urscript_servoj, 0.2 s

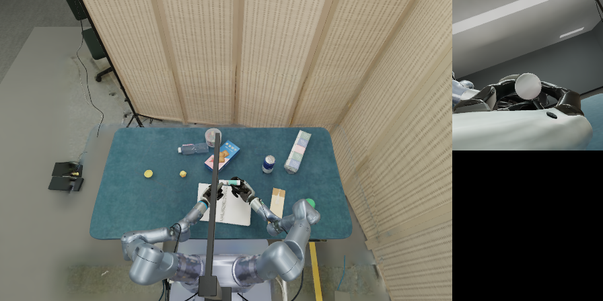R joints 47 -96 -2 -79 -70 60 107, 412 -49 179, 14 83 55, 94 7 -34, 24, tips -1 104 106, -21 127 131, -26 79 87, -42 74 79, -59 69 77. L joints -24 -114 -35 -103 32 44 -45, 411 -3 189, 59 -66 47, 70 13 -70, 23, tips 2 93 115, 21 118 144, 30 69 105, 44 68 91, 58 62 77. Camera -109 -31 1384, 51 1 -86, 1 -100 0
servoj([0.8226, -1.6729, -0.0339, -1.3719, -1.2217, 1.0554, 1.8596]) # right
rq_move(194) # right
set_thumb([-0.001, 0.104, 0.106]) # right
set_index([-0.021, 0.127, 0.131]) # right
set_middle([-0.026, 0.079, 0.087]) # right
set_ring([-0.042, 0.074, 0.079]) # right
set_little([-0.059, 0.069, 0.077]) # right
servoj([-0.4106, -1.9811, -0.6069, -1.7921, 0.5669, 0.7706, -0.7771]) # left
rq_move(198) # left
set_thumb([0.002, 0.093, 0.115]) # left
set_index([0.021, 0.118, 0.144]) # left
set_middle([0.030, 0.069, 0.105]) # left
set_ring([0.044, 0.068, 0.091]) # left
set_little([0.058, 0.062, 0.077]) # left

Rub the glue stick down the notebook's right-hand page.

servoj([0.8306, -1.6780, -0.0272, -1.3768, -1.2136, 1.0518, 1.8463]) # right
rq_move(255) # right
set_index([-0.021, 0.126, 0.131]) # right
servoj([-0.4235, -1.9950, -0.6084, -1.7836, 0.5654, 0.7826, -0.7748]) # left
rq_move(255) # left
set_thumb([0.002, 0.092, 0.116]) # left
